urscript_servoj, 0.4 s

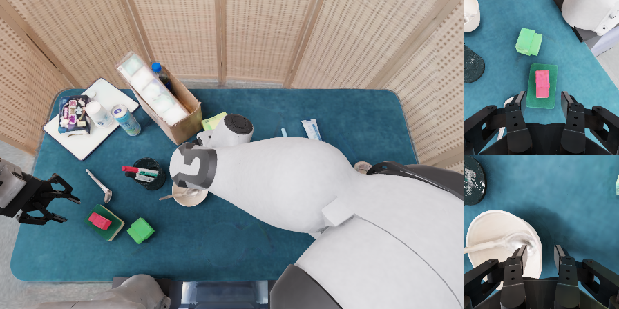R joints 36 18 3 -138 44 152 -75, 361 80 48, -17 29 -94, 46 -82 -34, 36. L joints 4 -11 41 -150 -2 116 116, 238 442 153, -21 -41 -88, -89 45 1, 46. Camera 151 -4 855, 36 0 -93, 4 -100 2
servoj([0.6303, 0.3192, 0.0485, -2.4074, 0.7622, 2.6555, -1.3127]) # right
rq_move(147) # right
servoj([0.0727, -0.1935, 0.7169, -2.6247, -0.0356, 2.0180, 2.0213]) # left
rq_move(118) # left

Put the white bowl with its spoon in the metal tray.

servoj([0.6304, 0.3034, 0.0476, -2.4178, 0.7619, 2.6538, -1.3124]) # right
